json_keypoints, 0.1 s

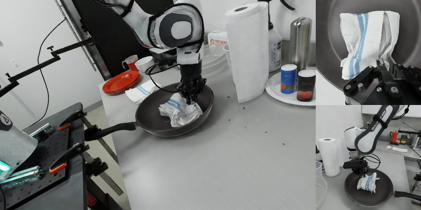R 578 -14 40, -26 -3 -96, 96 14 -26, 14. Camera 347 -533 429, 17 84 -52, 86 -38 -34
{"arm": {"points": [609.7, -10.2, 156.3, 562.1, -16.2, 45.0, 594.7, -11.6, 36.0]}}

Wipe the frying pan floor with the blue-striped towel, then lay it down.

{"arm": {"points": [602.1, -21.9, 156.5, 562.4, -28.2, 43.0, 581.8, -24.9, 37.8]}}
